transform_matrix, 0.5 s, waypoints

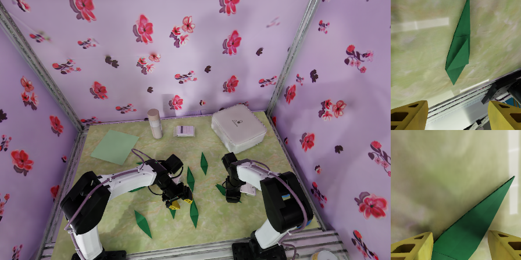R 239 -241 12, 0 1 -100, -99 13 0, 46. L 183 -24 71, -33 -50 -80, 16 -87 47, 50. Camera -104 -51 902, 64 -4 -77, -6 -100 0
right matrix: -0.132 -0.991 0.000 0.239 -0.991 0.132 0.012 -0.241 -0.012 0.001 -1.000 0.012; gripper: 0.046
left matrix: 0.931 0.155 -0.330 0.183 -0.032 -0.867 -0.498 -0.024 -0.363 0.474 -0.802 0.071; gripper: 0.050

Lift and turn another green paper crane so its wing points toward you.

right matrix: -0.132 -0.991 0.000 0.239 -0.991 0.132 0.012 -0.240 -0.012 0.001 -1.000 0.012; gripper: 0.033
left matrix: 0.931 0.155 -0.330 0.183 -0.032 -0.867 -0.497 -0.024 -0.364 0.473 -0.802 0.071
